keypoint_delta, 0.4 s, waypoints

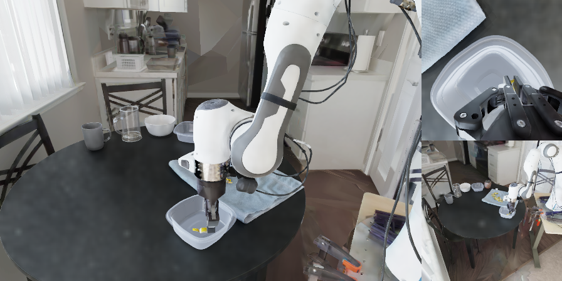R 11 512 573, 1 100 0, 10 0 -99, 12. Camera 550, 1 41 91, 100 -2 0

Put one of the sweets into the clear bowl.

R496504502500500487498500511
